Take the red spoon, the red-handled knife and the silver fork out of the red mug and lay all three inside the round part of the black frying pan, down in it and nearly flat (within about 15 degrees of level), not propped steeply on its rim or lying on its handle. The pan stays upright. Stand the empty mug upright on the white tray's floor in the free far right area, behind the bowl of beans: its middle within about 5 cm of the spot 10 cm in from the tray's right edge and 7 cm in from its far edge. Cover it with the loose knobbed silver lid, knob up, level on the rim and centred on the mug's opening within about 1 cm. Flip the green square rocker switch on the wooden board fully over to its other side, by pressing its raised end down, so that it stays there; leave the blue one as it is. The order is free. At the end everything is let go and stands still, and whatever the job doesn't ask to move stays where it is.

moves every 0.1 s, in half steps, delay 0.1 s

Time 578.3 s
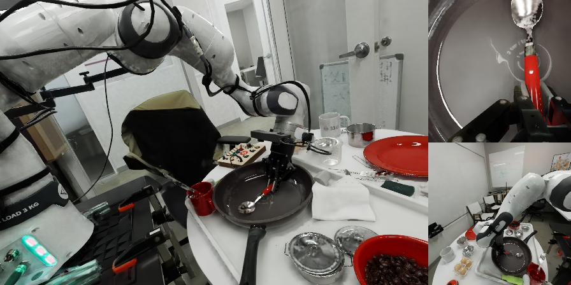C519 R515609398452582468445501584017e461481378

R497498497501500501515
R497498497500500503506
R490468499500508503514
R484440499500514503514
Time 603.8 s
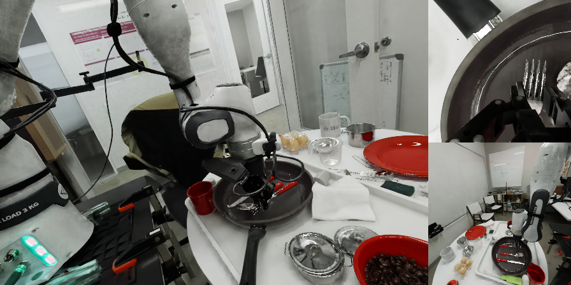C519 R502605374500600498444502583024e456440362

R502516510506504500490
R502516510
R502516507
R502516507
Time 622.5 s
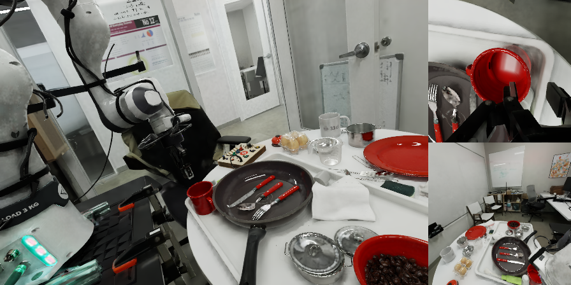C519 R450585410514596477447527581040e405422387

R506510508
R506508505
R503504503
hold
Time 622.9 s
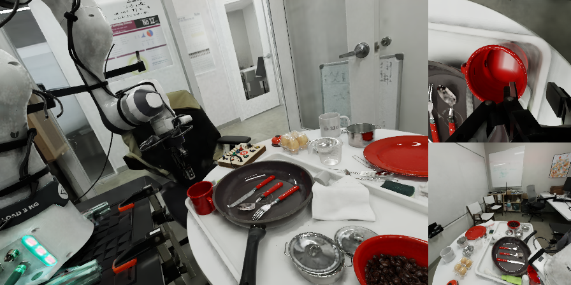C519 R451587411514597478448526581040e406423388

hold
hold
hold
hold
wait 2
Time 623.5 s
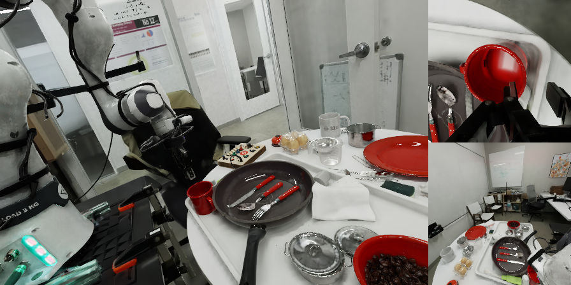C519 R451587411514597478448526581040e406424388

hold
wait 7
R504526493
R508554485
R510576480
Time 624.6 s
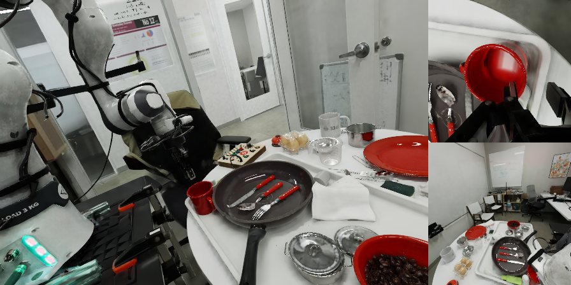C519 R451588411513597478448525581040e407424389

R512578478
R512570484
R511550497
R509534505
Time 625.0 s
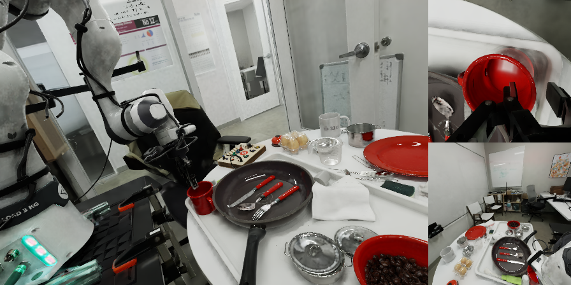C519 R451595407513597478448525581040e410430393

R506522508500498497460
R505516507501498499460
R503514506501498499463
R503514503499498499473
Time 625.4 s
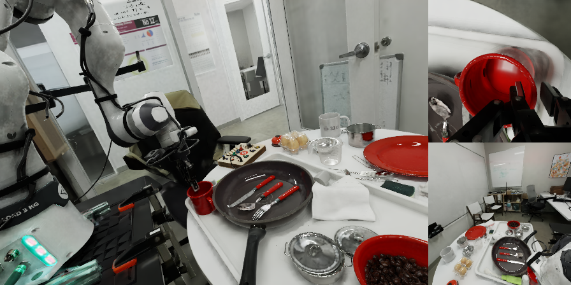C519 R452597408513597479448525581017e410432395

R503514503499500499483
R503512503499500499493
R503512503499500499494
R503512503499500499494
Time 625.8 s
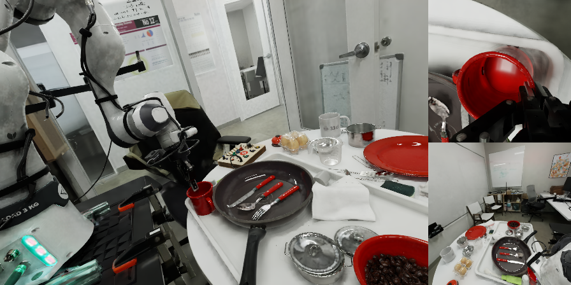C519 R452597408514597479447525581007e410432395

R503512503
R503512503
R503512503
R503512503
R497486503
R490462505
R487426505
R486392503
R484362496
R481344491
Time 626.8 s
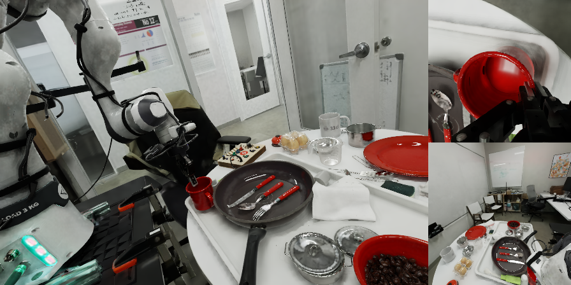C519 R452592410515597479447526581007e407428392

R479376484
R475414480
R476452476
R480476474
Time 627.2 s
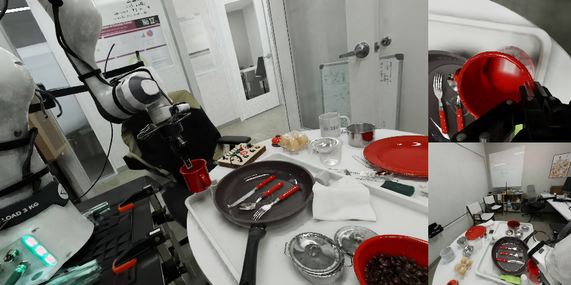C519 R452576412515597480447525581007e403417380

R485486478
R486486482
R490486488
R491486495
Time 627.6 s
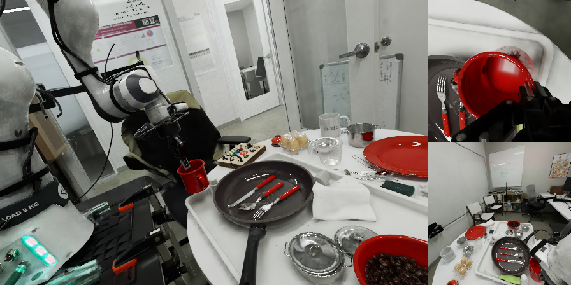C519 R451576409514597478447526581007e403415378

R494490497
R499494499
hold
hold
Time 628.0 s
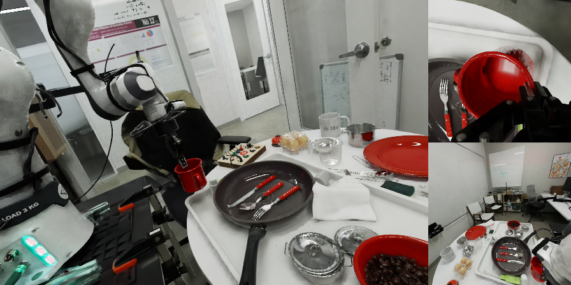C519 R450574409514597478448526581007e403414376

hold
R501504501
R501504501
R501504501
R501504501
R501504501
R501504501
R501504501
R501504501
R501504501
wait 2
R502502504
R502500504
R502500504
R502500504
R528496490500498500494
R554492473500496500494
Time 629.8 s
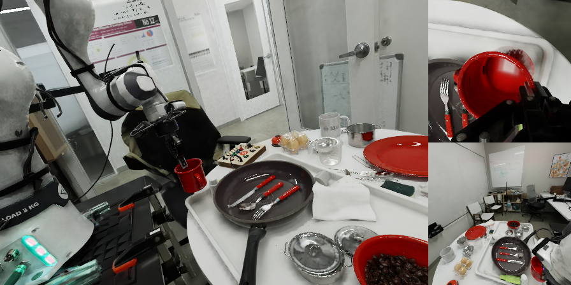C519 R450574408514597478448526581007e403414376

R577488457500494500494
R570490458501492501494
R574488457501492501494
R576486458503490503494
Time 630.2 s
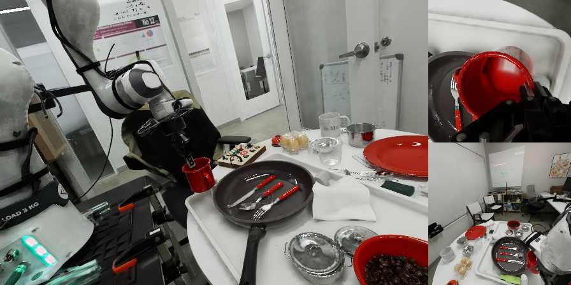C519 R459573403515596477447527580007e406414375

R581484455504488501494
R566486466504490501494
R568488461503490500494
R570488461503488500494
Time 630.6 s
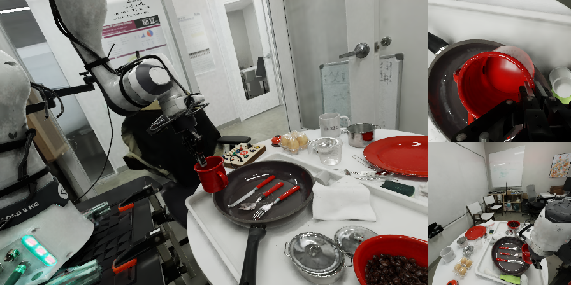C519 R470572397515596478445527579007e411414373

R581488455503488500494
R569490463501490501494
R572492460501490501494
R576496458501488501494
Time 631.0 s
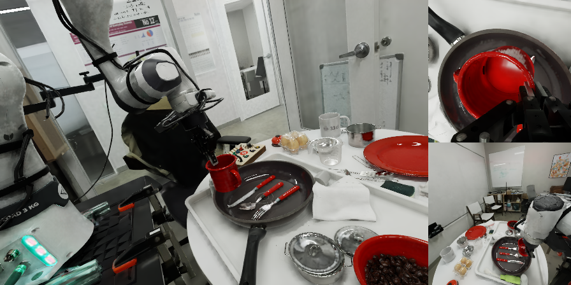C519 R479570391516596478443527577007e415414371

R584498455503488500494
R568500464503490500494
R571502464503490500494
R573504464503488500494
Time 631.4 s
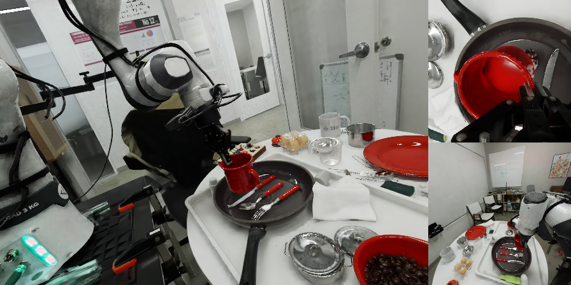C519 R490570385516596479440527576007e420415369

R582504461503488500494
R568504467503490500494
R571504464501490501494
R573506464504490501494
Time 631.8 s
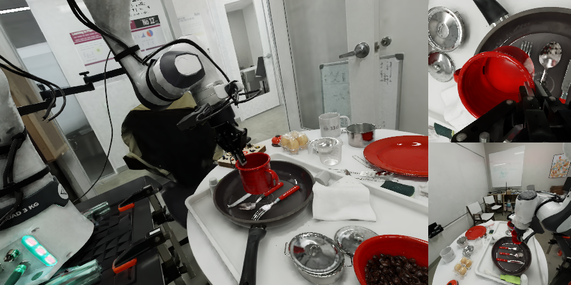C519 R500570379517596479437527573007e425417368

R583506459504490501494
R568506467503492500494
R572504465503492500494
R575506465503490500494
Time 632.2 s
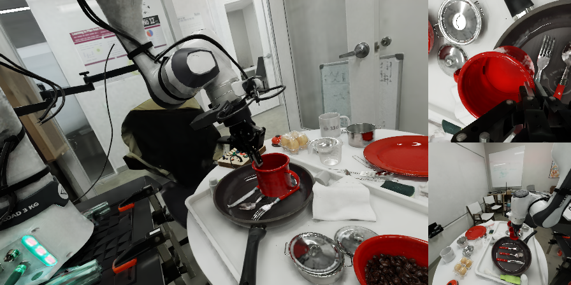C519 R508570374517596479435527572007e430419366

R586506462504490501494
R571504467503492500494
R575504463503492500494
R576504461503492500494
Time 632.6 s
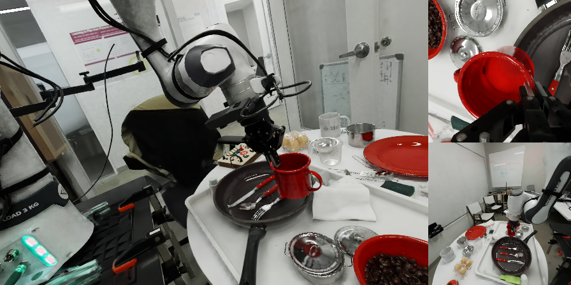C519 R520571367518596480433527569007e437422363

R584504458503490500494
R569504466503492500494
R572504463501492501494
R576504461503492503494
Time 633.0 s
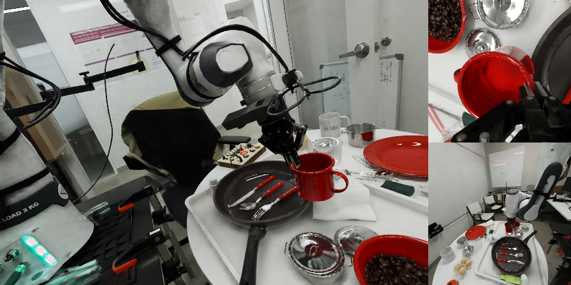C519 R529571362519596481431527568007e442424361

R586504456503490503494
R569502463503492503494
R572502460501492501494
R575504460500492503494
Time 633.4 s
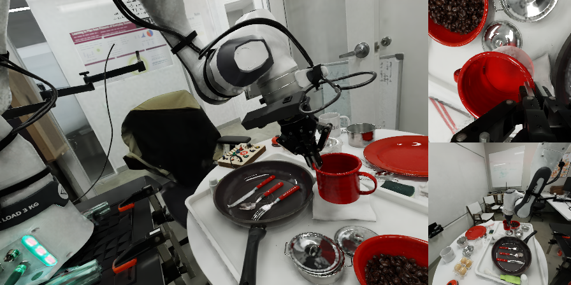C519 R540572356520596482429527565007e448428356

R584502458500490503494
R569502466503492503494
R575504463503492503494
R579504458503492503494
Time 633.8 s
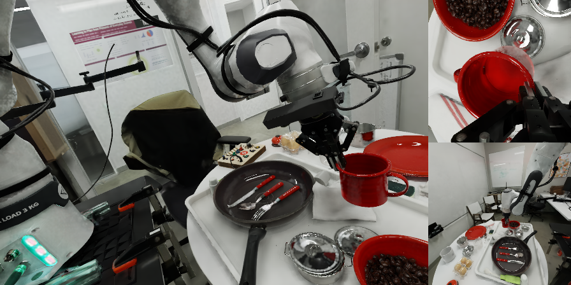C519 R549572350520596483427527563007e453432353

R588504453501492501494
R573502464501492501494
R575510463501492501494
R576518464503492503494
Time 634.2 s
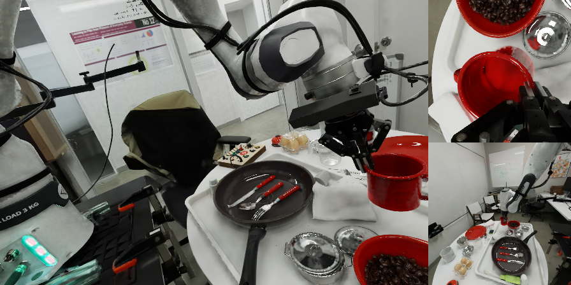C519 R560573344521596482426527561007e458437349

R572518465503492503494
R565542470504492501494
R555564475504494501494
R543564482504494501494
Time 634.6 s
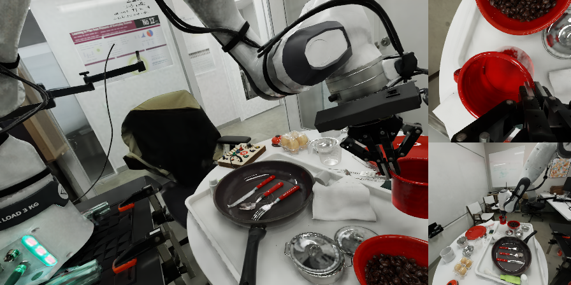C519 R567577340520596483424526560007e462444346

R534570490
R529564494
R527558497
R527548497503496497494
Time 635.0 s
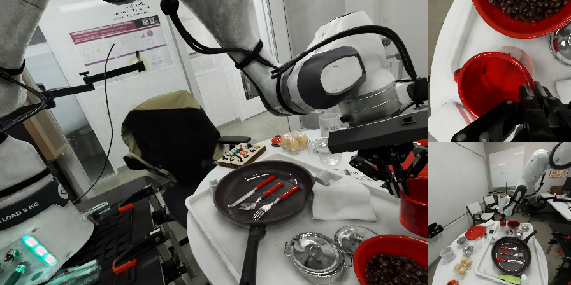C519 R569588339518597483423525559007e467452345

R525530496504496496494
R525522496504496496494
R522518496504498496494
R521516495504498496494
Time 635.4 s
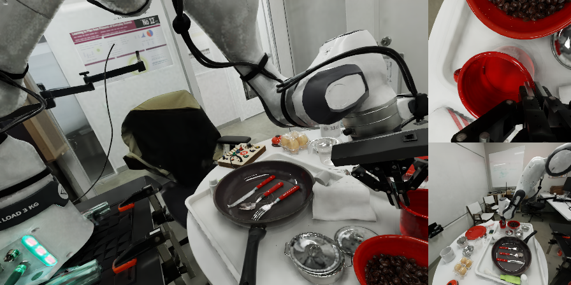C519 R569593339518597483423525559007e469457346

R520516496504498496494
R520516496504498496494
R520516496504498496494
R518516495505498494494
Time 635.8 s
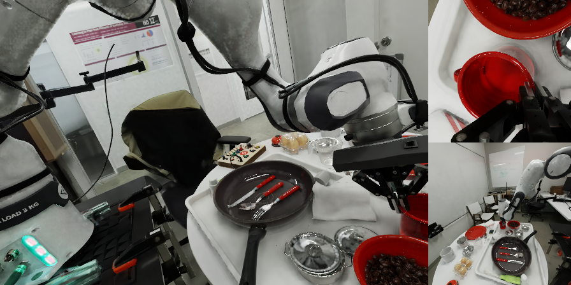C519 R569596339518597483423525558007e469459346

R518512495505498494494
R517506494504498496494
R514506494
R513506495
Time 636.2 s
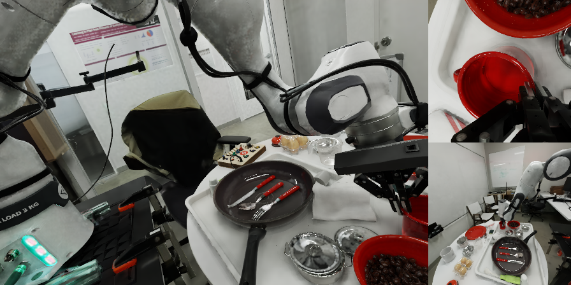C519 R570597339519597483423525558007e470461345

R511506497
R510506495
R510506495
R506506497
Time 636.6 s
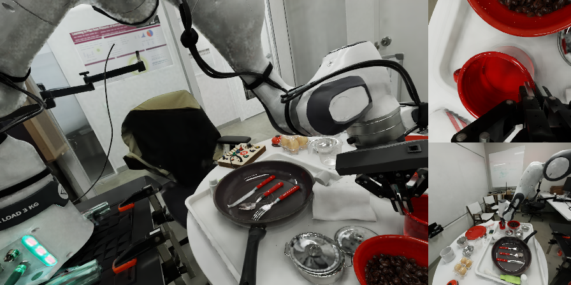C519 R571597338520597484423526559007e470461345

R503504500
hold
R497504503
R497504503
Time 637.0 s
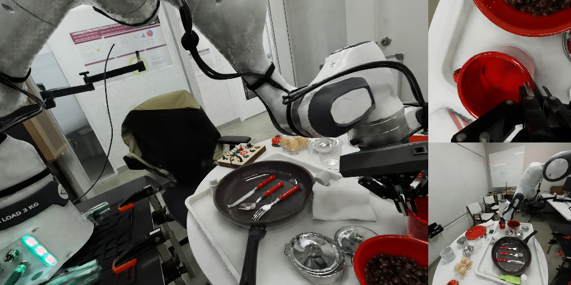C519 R572597338521597485423526558007e470462345

R497504503
R497504503500500500534
R497502503500500500534
R497502503500500500531
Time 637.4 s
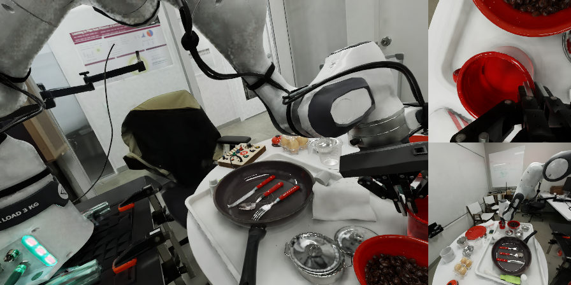C519 R572598338520597485423525558013e470462345

R503494500500500500522
R500446500500500500513
R497404503
R480388504500496503500
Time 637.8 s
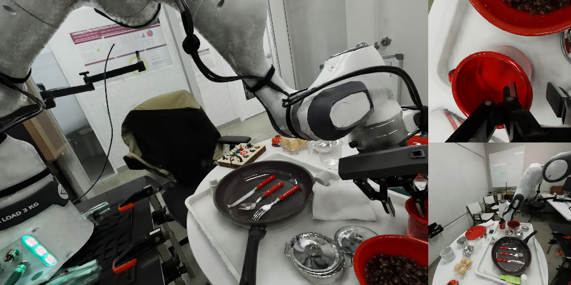C519 R573598339521597485423526558040e470462345

R458386505502492507500
R425420502504480517500
R402452500505470524500
R391478495507462528500
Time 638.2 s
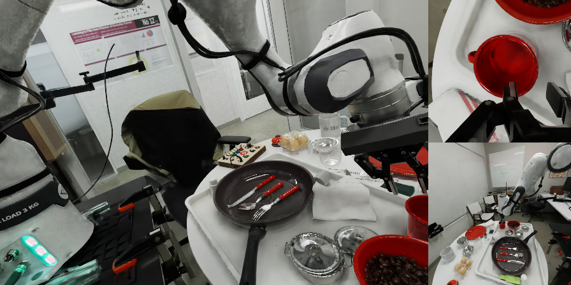C519 R573586340522597488419525553040e467453343

R386490494507456531500
R388500493507456531500
R392504494507456528500
R405516497505462524500
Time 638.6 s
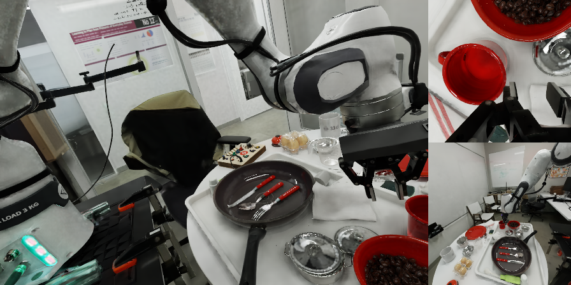C519 R561587340511599497408512536040e466448335

R415526498502470521500
R433520499499480516500
R449524500498486511500
R460528499498490509500
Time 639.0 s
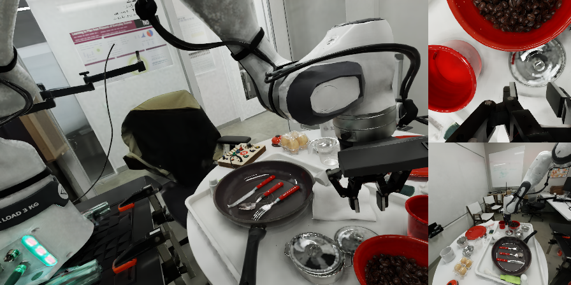C519 R553591340504600501403504524040e465448330

R464530497496492507500
R470530494496492507500
R476524494496494504500
R481520494497494503500
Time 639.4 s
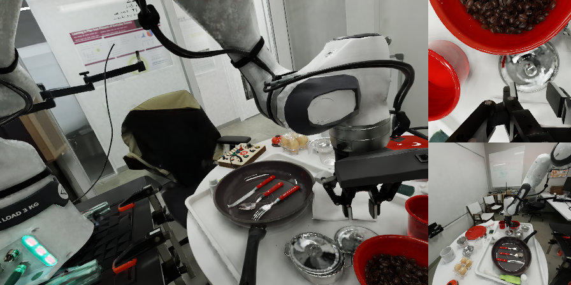C519 R550596340501600502402501521040e466450330

R486518495496496502500
R488518495496496502500
R488518495496496502500
R491514495
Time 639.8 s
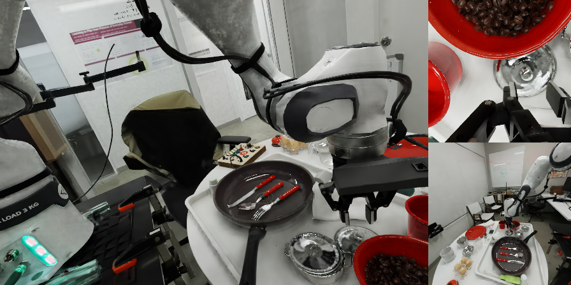C519 R548599340500600502402500520040e467451330

R494508495
R495504493
R497500494
R497500494
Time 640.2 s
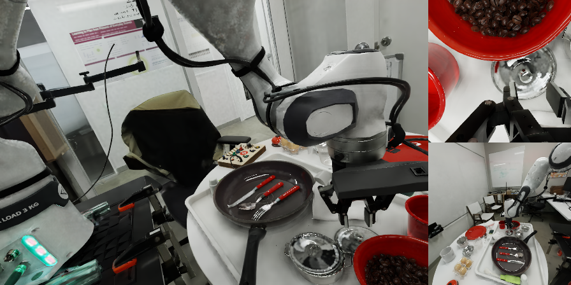C519 R548600340500600502402499520040e467452330

R497500494
R496500496
R496500496
R496500496
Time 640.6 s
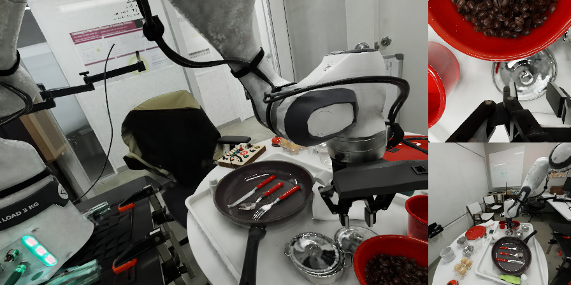C519 R548600340500600501402500517040e467452330

R496500499
R496500499
R496500499
R496500499
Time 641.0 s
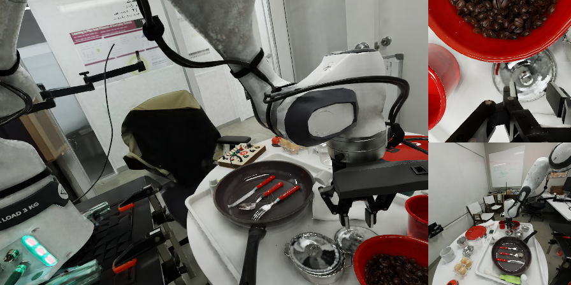C519 R548600339500600500402500518040e467452330

R496498499
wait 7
R500524500
R501550499
R503558500
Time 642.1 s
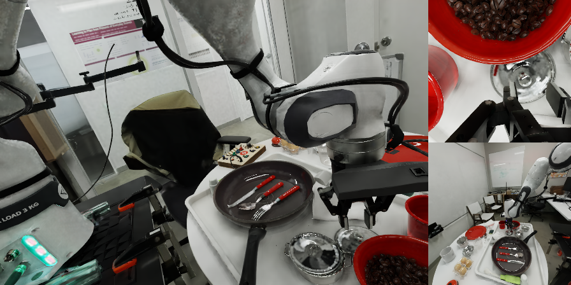C519 R547601339499600500402499519040e468453329

R509558502
R516550504
R521544503
R524534503
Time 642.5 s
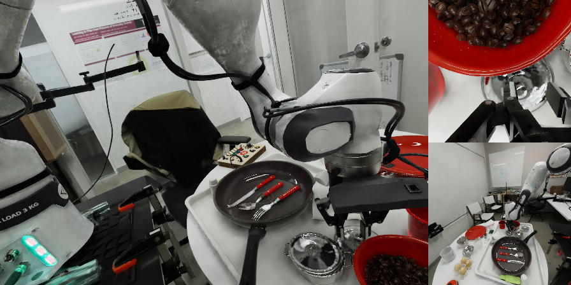C519 R544607339498600500402498518040e469456329

R524528503
R524520503
R521514503
R519514503500498497460
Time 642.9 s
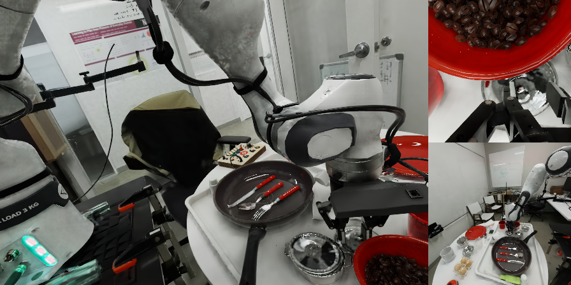C519 R545609339498600500402498518040e470458329

R516514504500500497460
R510514504500500497463
R500516503500500500473
R493516505501500501483
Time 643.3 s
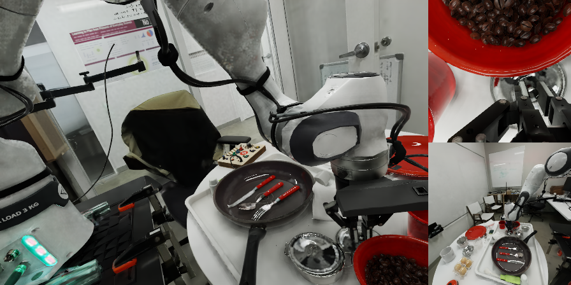C519 R548609339500600500402500518016e470459330

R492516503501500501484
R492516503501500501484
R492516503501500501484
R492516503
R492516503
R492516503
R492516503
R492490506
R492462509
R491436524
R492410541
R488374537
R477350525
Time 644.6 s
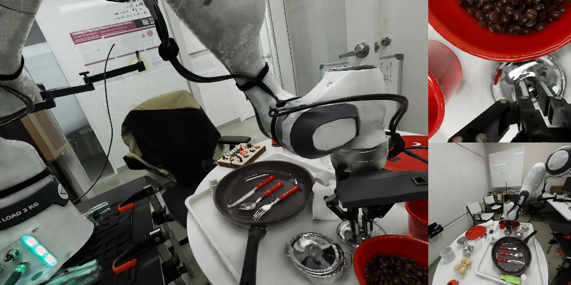C519 R551605342502600500402502518016e469457331

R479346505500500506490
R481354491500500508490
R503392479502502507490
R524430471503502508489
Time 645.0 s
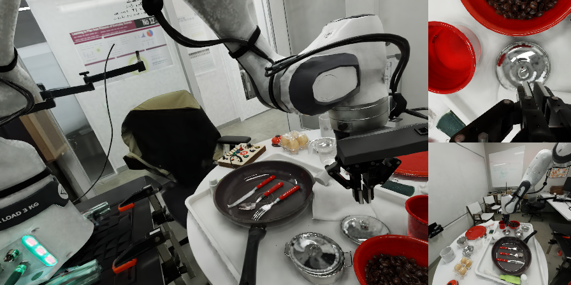C519 R555585343503600498402503518001e465447332

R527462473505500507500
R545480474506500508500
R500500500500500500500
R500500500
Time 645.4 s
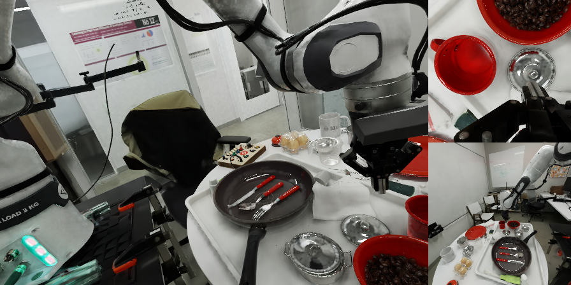C519 R560581339502600497402503519000e464446331

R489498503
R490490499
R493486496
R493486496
